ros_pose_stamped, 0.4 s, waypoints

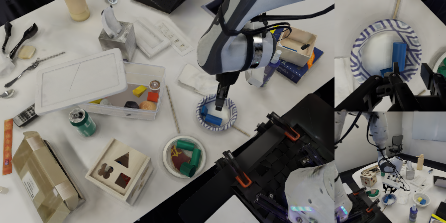R 361 -49 114, -23 17 -96, -49 83 27, 37. Camera 171 345 830, 35 -29 -89, -64 -77 0
pose: {position: {x: 0.3608, y: -0.0487, z: 0.1136}, orientation: {x: 0.265, y: -0.953, z: -0.116, w: 0.088}}
gripper: {position: 0.0366}

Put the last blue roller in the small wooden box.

pose: {position: {x: 0.3729, y: -0.0515, z: 0.1130}, orientation: {x: 0.258, y: -0.957, z: -0.110, w: 0.078}}
